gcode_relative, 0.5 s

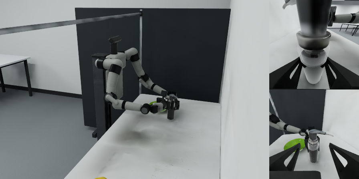R 539 -122 191, 18 98 0, 98 -18 0, 89. L 548 -42 92, -2 -99 -10, -100 2 0, 58. Base. Camera 890 -1789 898, -33 88 -34, 94 35 0

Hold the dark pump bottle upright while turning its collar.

T1 G91 G1 X-0.4 Y3.2 Z-17.2 A0.1 B0.2 C0.1 S89.9
T2 G91 G1 X-0.7 Y-0.9 Z-1.0 A0.0 B0.0 C-0.3 S17.3
